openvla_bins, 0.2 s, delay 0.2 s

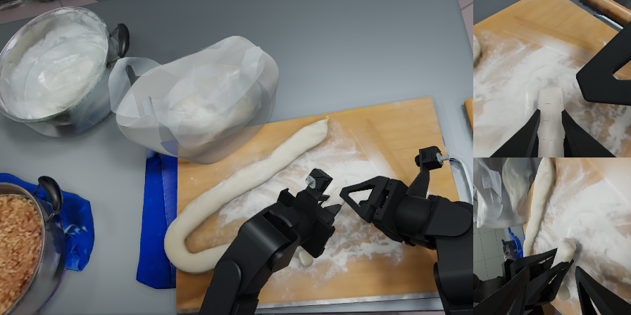R 189 67 661, -57 -15 81, 69 45 57, 49. L 161 81 710, 72 -26 65, 66 56 -51, 20. Camera 747, -27 -37 -89

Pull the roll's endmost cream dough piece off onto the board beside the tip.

127 128 129 128 128 128 128 126 127 124 121 141 126 45
